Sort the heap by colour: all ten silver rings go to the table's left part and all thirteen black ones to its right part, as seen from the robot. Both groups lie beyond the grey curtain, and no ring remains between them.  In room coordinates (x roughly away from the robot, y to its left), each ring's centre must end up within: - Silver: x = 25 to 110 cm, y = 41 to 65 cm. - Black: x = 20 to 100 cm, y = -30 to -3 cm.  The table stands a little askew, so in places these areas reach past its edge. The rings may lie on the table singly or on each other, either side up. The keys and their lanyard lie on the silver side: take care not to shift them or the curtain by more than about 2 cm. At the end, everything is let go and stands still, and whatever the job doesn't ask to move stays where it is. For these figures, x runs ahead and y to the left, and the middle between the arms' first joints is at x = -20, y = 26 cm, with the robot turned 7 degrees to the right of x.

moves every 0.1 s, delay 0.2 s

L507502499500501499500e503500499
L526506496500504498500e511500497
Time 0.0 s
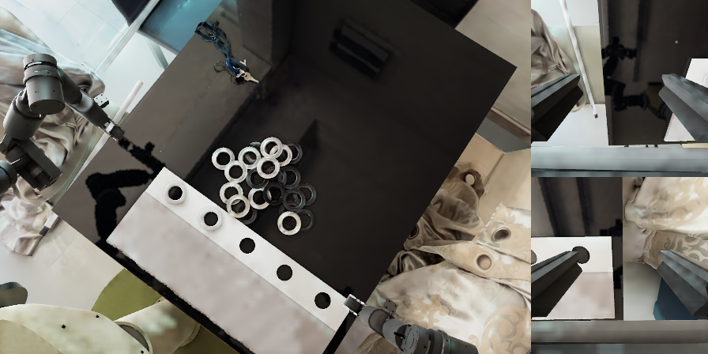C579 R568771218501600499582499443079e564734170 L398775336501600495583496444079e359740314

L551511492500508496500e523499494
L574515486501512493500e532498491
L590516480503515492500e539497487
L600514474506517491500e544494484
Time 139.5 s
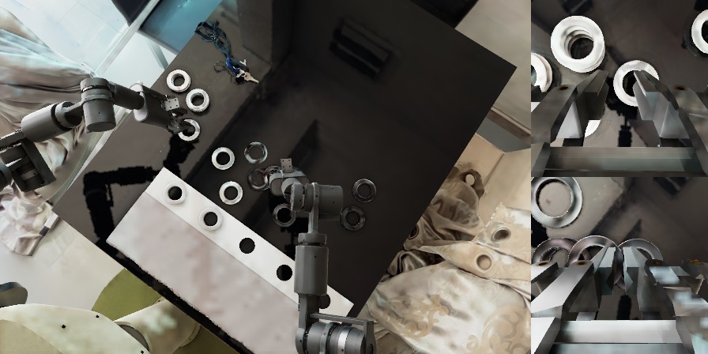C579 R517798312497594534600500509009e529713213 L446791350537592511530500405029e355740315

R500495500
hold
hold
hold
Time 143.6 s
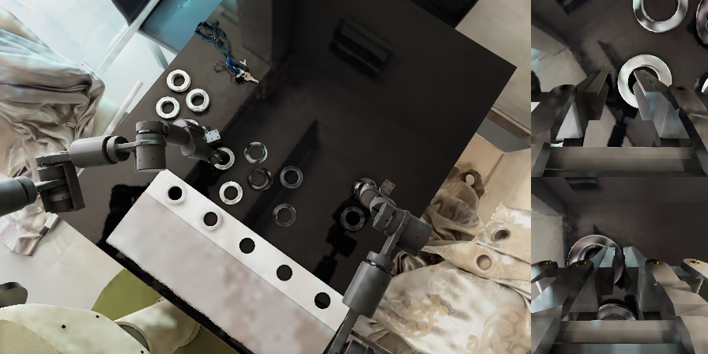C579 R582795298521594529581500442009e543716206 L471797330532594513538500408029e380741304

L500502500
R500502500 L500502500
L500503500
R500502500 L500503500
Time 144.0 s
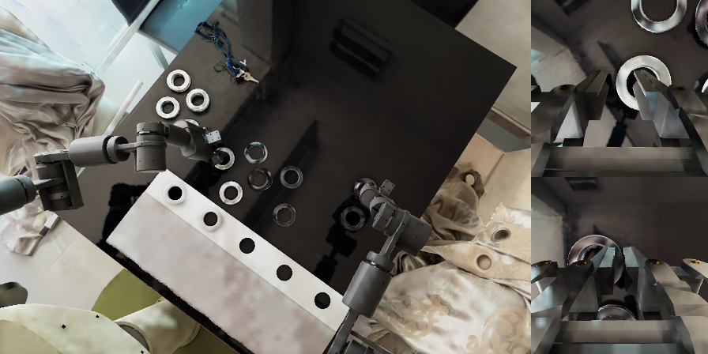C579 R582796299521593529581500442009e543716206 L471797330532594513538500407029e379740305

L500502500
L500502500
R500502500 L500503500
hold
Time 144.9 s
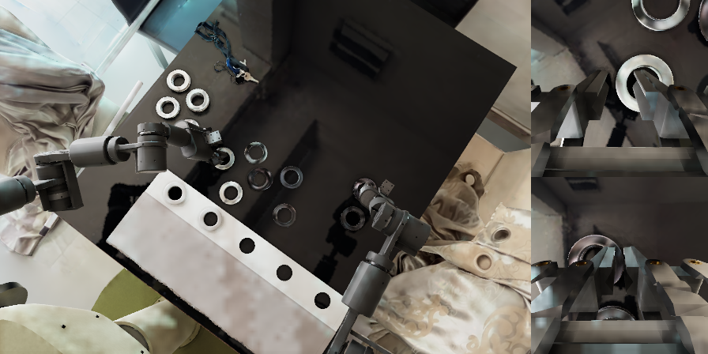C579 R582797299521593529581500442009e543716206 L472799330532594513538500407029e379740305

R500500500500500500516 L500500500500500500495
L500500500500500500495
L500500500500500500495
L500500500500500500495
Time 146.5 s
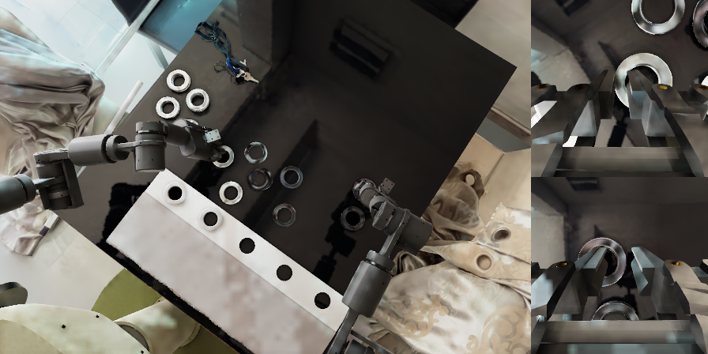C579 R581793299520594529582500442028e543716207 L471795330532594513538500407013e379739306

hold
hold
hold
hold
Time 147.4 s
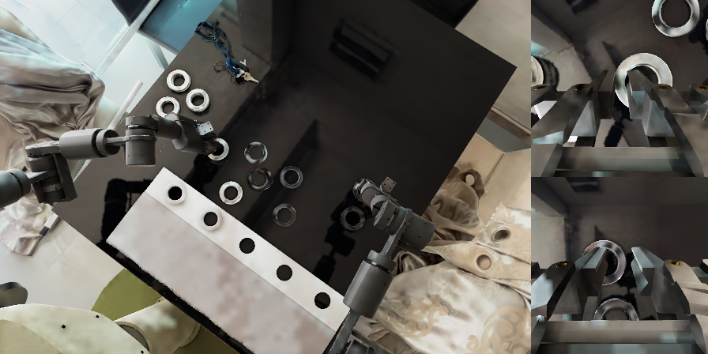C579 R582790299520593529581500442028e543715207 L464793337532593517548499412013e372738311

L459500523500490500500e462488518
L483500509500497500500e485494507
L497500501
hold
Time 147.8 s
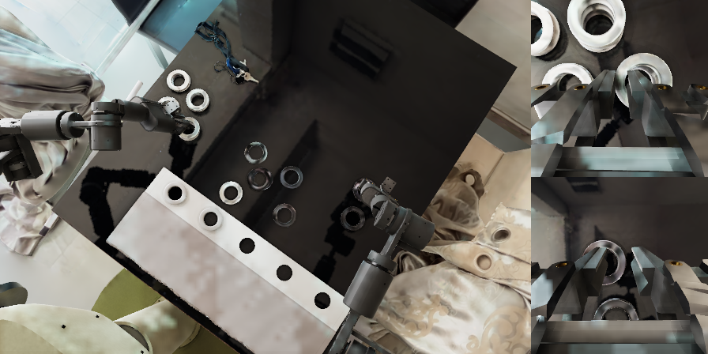C579 R582790299520593529581500442028e543715207 L444793350528593523564500423013e353733321

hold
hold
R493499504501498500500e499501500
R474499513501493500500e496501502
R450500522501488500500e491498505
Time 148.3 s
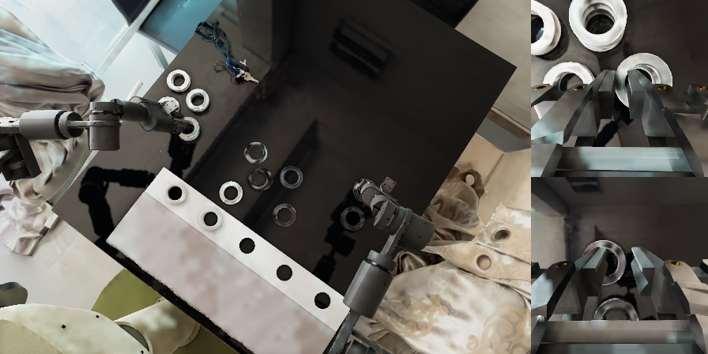C579 R581790300520593530582501442028e543715207 L444793350528593523564500424013e353733321

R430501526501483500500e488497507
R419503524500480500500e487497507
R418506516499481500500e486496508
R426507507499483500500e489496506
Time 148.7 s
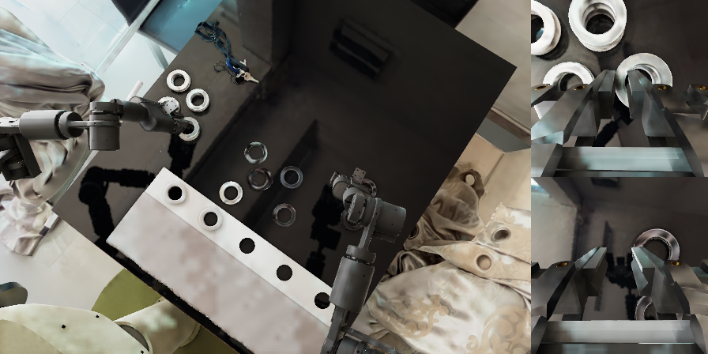C579 R559792307514593533591501459028e540715208 L444793350528593523564500424013e353733321

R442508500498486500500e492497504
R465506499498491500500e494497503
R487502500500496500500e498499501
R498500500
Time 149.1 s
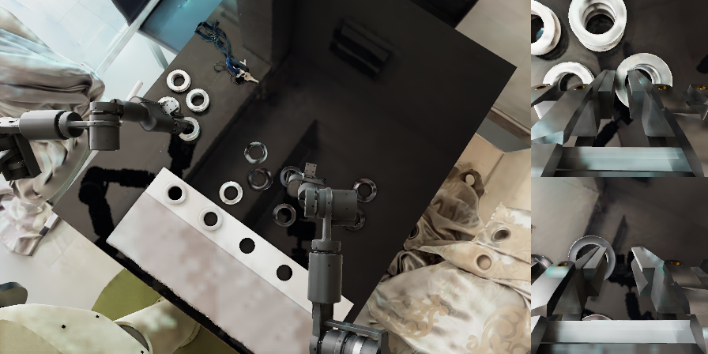C579 R532794309507594534598501479028e536714210 L444793350528593523564500424013e353733321

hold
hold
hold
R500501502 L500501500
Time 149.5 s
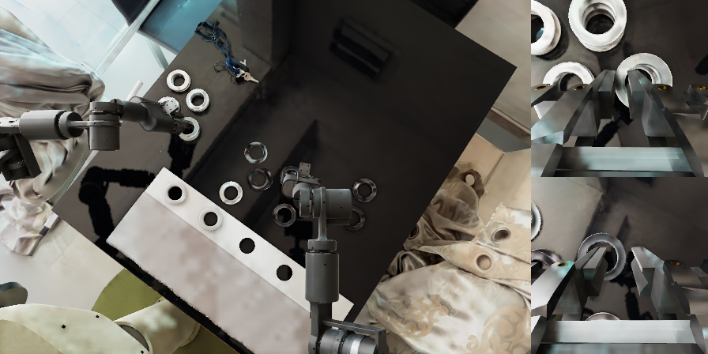C579 R529794309505594534599500483028e535714210 L444793350528593523564500424013e353733321

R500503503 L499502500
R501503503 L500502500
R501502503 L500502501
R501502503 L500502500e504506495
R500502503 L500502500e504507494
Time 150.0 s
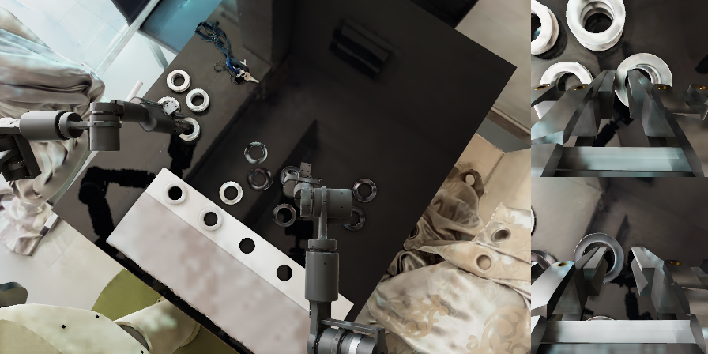C579 R530796309506594533598500483028e535714211 L444794349528593523564499423013e353733321

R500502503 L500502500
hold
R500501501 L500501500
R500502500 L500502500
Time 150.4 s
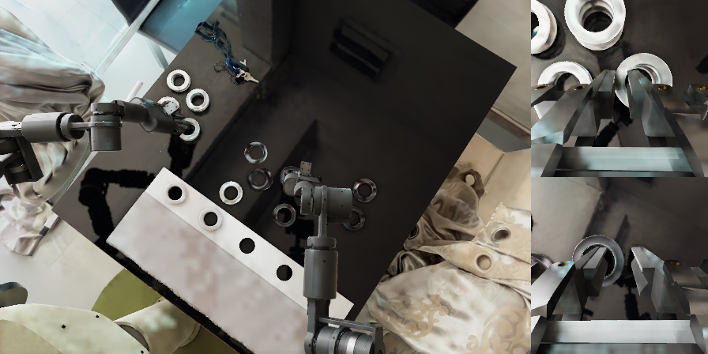C579 R530797310505594533598500483028e533713211 L444794349528593523564499424013e353735319

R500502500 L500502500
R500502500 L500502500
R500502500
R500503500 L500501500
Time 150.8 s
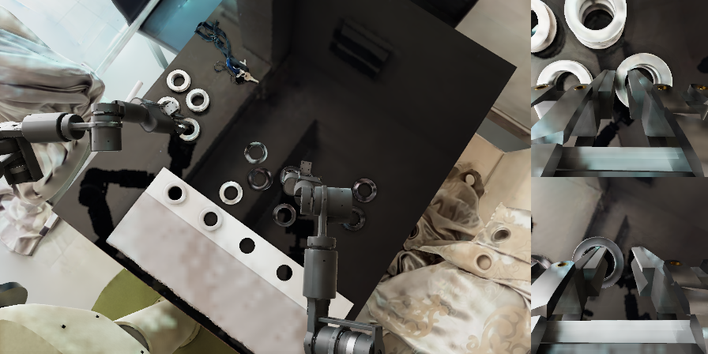C579 R530797311506594534598500483028e533713212 L444795349528593523565500424013e353735319

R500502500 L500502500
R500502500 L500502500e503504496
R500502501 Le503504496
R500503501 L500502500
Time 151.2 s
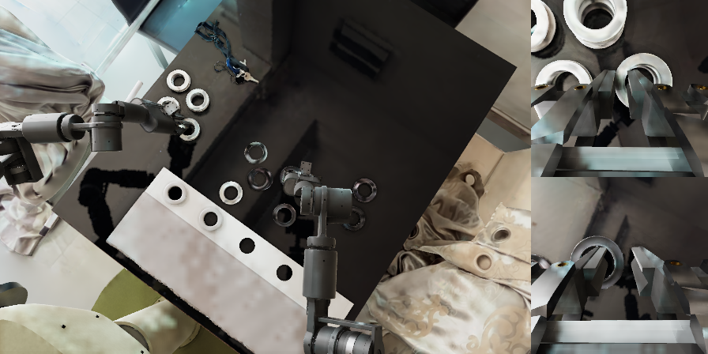C579 R530798311506594534598500482028e533713211 L444796349528593523564500424013e353736319

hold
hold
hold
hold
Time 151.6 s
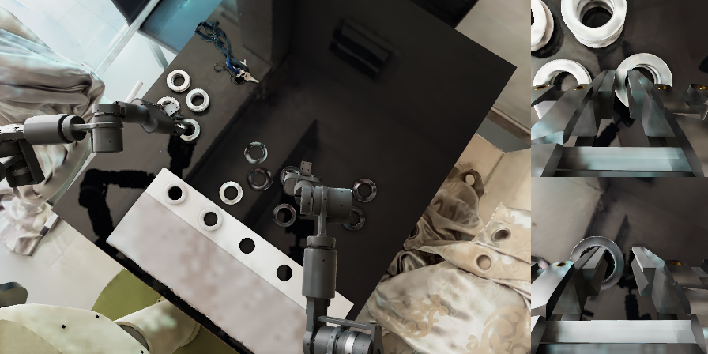C579 R530799311505594534598501482029e533713212 L444796349528593523564500424013e353737318

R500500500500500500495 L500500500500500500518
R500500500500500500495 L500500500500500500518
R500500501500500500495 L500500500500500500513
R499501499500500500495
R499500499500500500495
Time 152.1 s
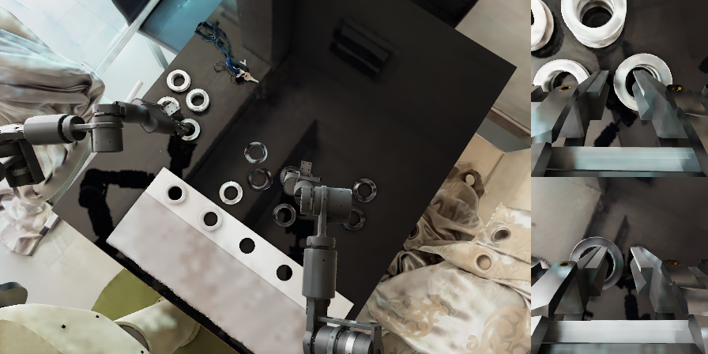C579 R530798311506594534598500482025e533713212 L444796349528593523564500424028e353737318

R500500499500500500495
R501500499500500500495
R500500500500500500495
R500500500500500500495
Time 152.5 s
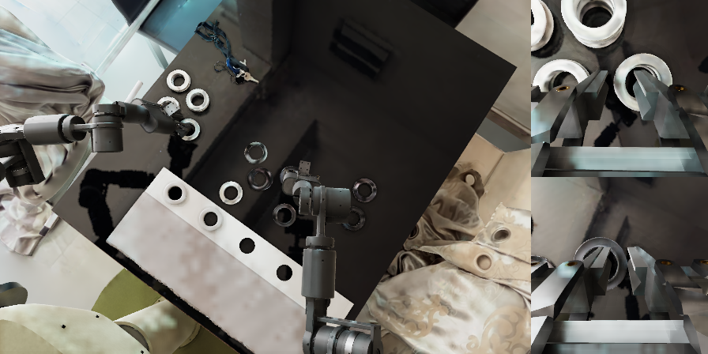C579 R529798311505594534598501482019e533713212 L444796349528593523564500424029e353737318

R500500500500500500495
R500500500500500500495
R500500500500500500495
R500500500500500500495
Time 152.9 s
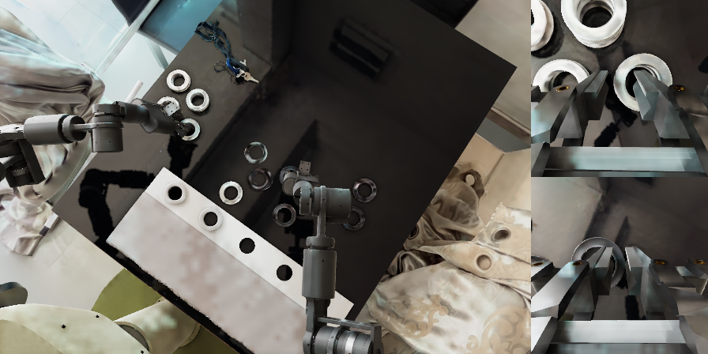C579 R529798311505594534598501482013e533714211 L444796349528593523564500424029e353737318

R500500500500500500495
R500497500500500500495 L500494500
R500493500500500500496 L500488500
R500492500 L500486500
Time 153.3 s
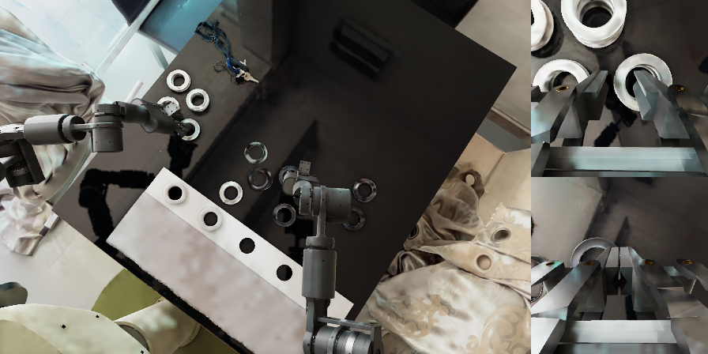C579 R529798311505594534598501482001e533713211 L444796349528593523564500424029e353737318

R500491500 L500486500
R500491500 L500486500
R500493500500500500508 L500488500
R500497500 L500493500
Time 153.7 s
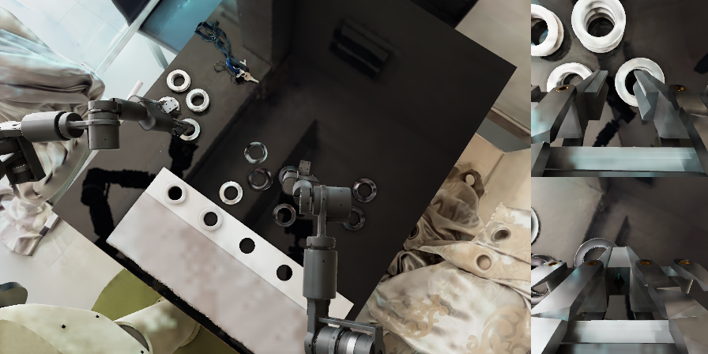C579 R529795311505594534598501482000e533713212 L443791349528593523564500423029e354735319

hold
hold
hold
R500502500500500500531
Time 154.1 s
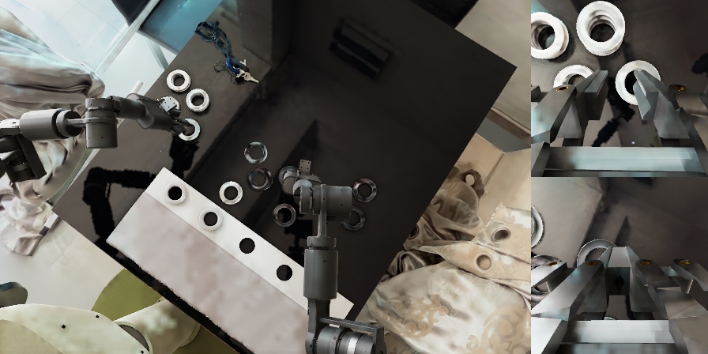C579 R529794311505594534598501482000e534712212 L443788349528593523564500423029e355734320

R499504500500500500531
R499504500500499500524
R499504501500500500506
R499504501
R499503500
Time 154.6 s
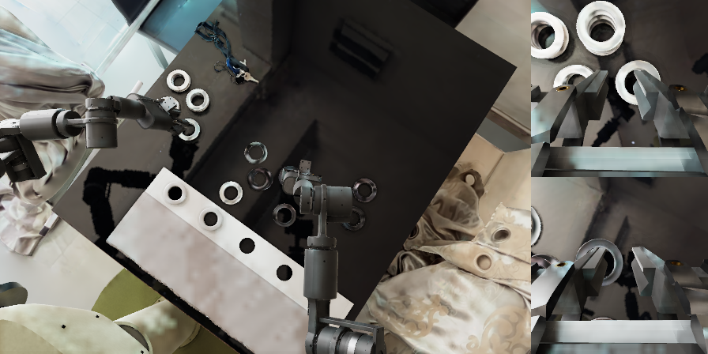C579 R529795311505594534598501482029e534712212 L443788349528593523564500423029e355734320

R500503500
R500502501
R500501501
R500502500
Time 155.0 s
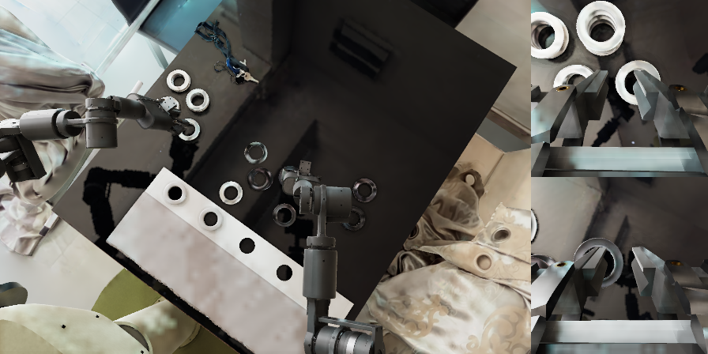C579 R529796311506594534598501482029e533713212 L443788349528593523564500423029e355734320

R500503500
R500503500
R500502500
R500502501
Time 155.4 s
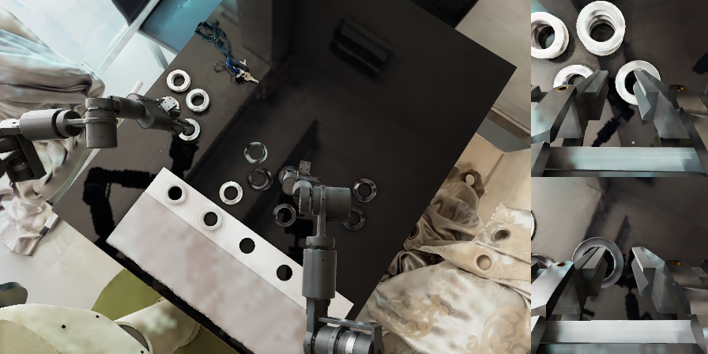C579 R529797311505594534598501482029e533713212 L443788349528593523564500423029e355734320

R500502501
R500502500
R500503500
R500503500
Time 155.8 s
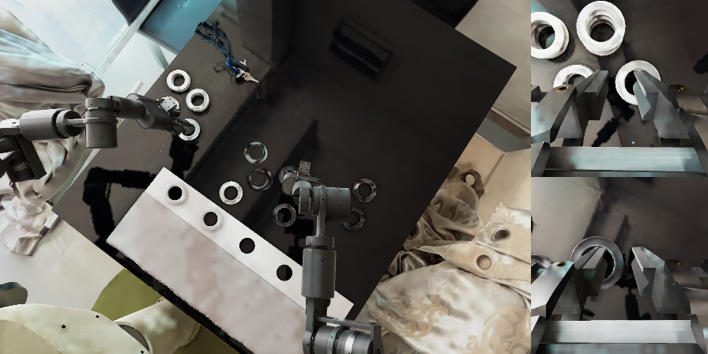C579 R529798311506594534598501482029e533713212 L443788349528593523564500423029e355734320

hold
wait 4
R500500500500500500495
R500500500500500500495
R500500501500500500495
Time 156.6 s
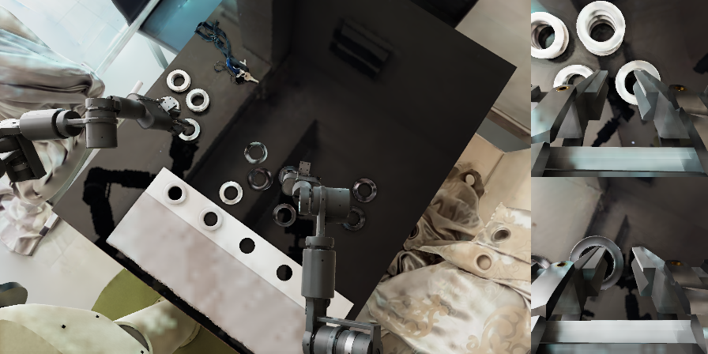C579 R529799311506594534598501482029e532713212 L443788349528593523564500423029e355734320

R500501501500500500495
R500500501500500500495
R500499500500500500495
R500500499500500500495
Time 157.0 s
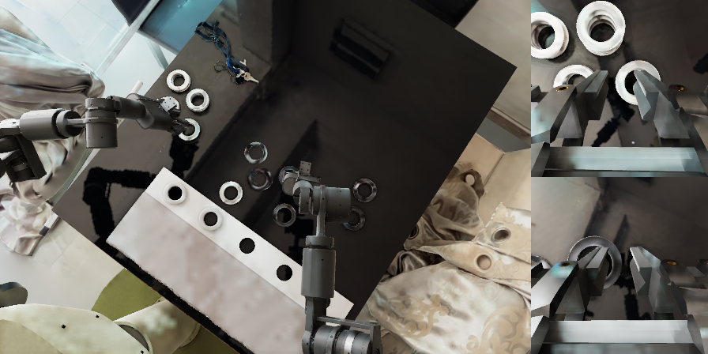C579 R530798311506594533598500481023e532713212 L443788349528593523564500423029e355734320

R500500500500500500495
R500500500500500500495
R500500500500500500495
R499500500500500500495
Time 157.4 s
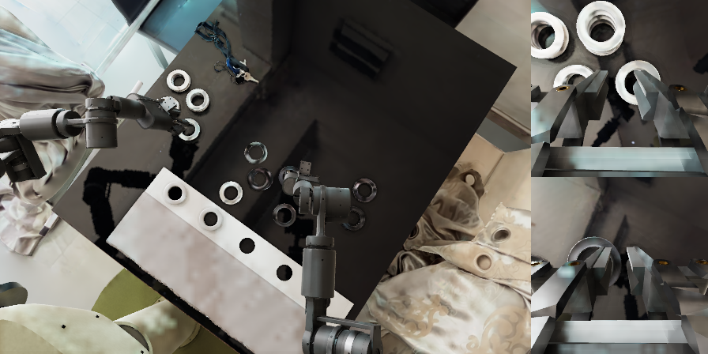C579 R530798311506594534598500482017e532713212 L443788349528593523564500423029e355734320

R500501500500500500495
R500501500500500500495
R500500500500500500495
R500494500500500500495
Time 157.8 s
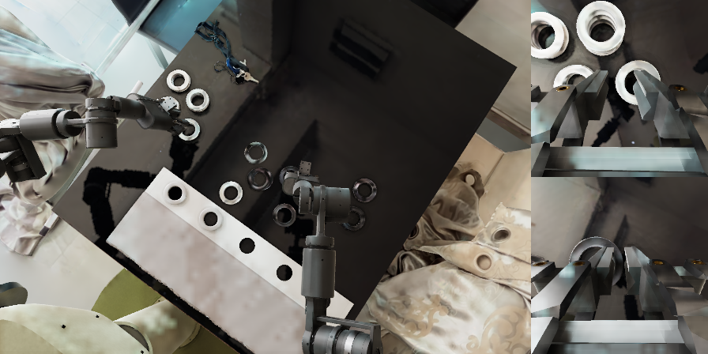C579 R530798311506594534598500482011e532713212 L443788349528593523564500423029e355734320

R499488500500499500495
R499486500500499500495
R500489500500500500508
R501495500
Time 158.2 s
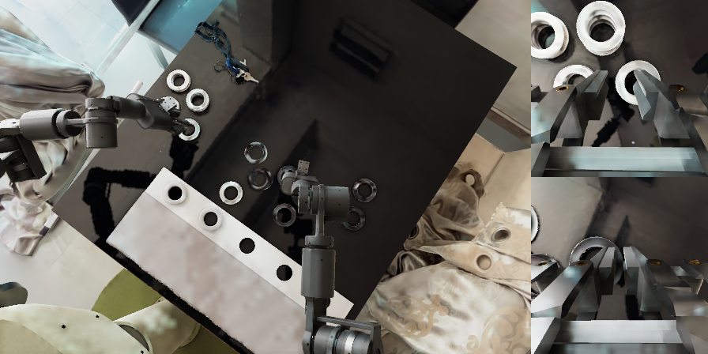C579 R528797311505594534598501482010e532713212 L443788349528593523564500423029e355734320

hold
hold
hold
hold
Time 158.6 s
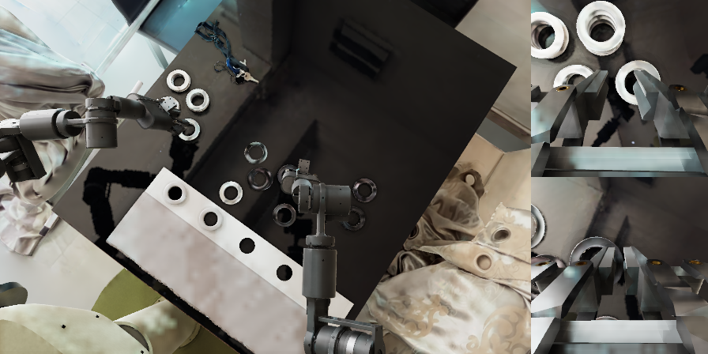C579 R528794311505594534598501483010e533712212 L443788349528593523564500423029e355734320

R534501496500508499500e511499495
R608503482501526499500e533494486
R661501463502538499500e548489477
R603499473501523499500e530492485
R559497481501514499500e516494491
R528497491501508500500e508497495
